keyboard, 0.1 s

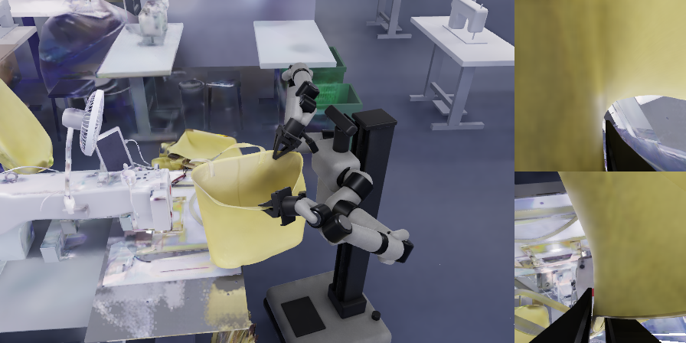R 60 793 1252, -54 80 -27, 16 -22 -96, 10. L 15 846 1051, -79 39 47, 16 87 -46, 7. Base. Camera 1517, 0 56 83, 100 0 0

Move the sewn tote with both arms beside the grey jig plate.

R> x10 L> x7 B -4 0 -0.5
